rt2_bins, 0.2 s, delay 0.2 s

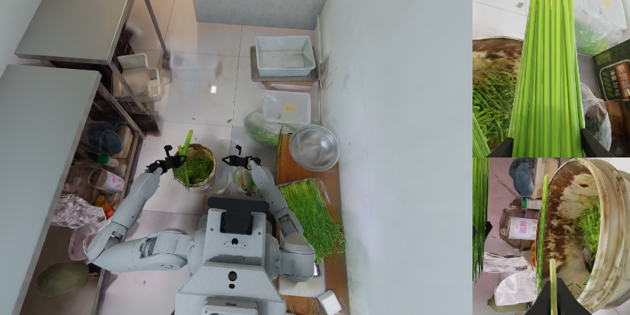R 520 107 131, 16 94 -31, 20 -33 -92, 4. L 491 354 193, 60 -50 -62, -11 -82 55, 43. Camera 57 7 1490, 34 1 -94, 8 -100 1

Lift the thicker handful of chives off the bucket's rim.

0 135 149 126 132 132 133 253 128 128 128 127 127 129 166
